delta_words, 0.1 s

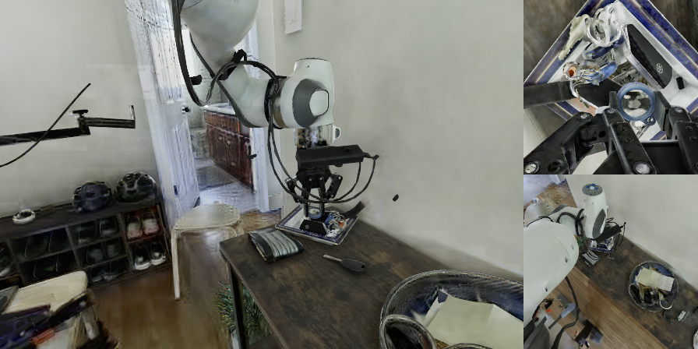R 106 319 622, 0 100 0, -99 0 -13, 36. Camera 370, -2 33 95, 100 7 0

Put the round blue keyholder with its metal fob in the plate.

R up 1 near 1 tipaway 0 close 31
